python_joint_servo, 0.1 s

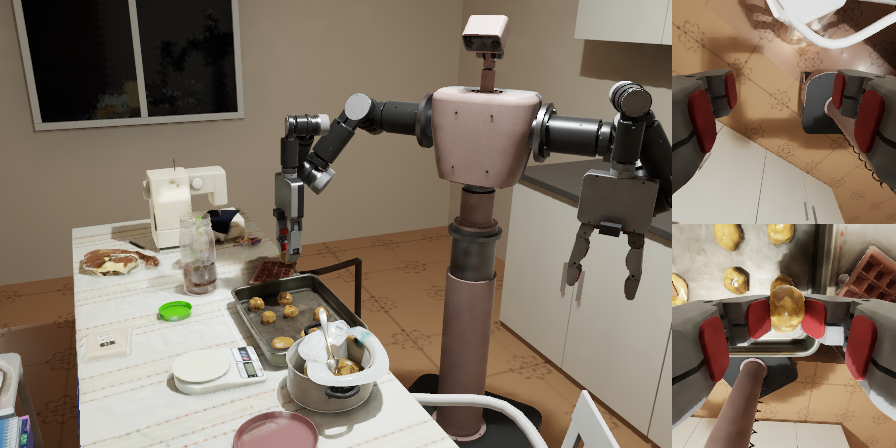R joints -63 63 -115 126 46 -131 -100, 337 -475 152, 3 -2 -100, -56 -83 0, 20. L joints -149 -74 115 -114 -73 148 -71, 338 417 290, -1 -1 -100, -3 -100 1, 106. Torso joints 118. Base. Camera 1686 564 885, -79 -51 -34, -54 84 0
right.servo_j([-1.094, 1.095, -2.002, 2.195, 0.798, -2.288, -1.743])
right.gripper.move(0.020)
left.servo_j([-2.597, -1.288, 2.014, -1.996, -1.279, 2.582, -1.243])
left.gripper.move(0.106)
torso.move(0.118)
base.move(0.000, 0.000, 0.000)

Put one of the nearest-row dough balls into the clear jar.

right.servo_j([-1.014, 1.026, -1.917, 2.148, 0.855, -2.318, -1.807])
right.gripper.move(0.019)
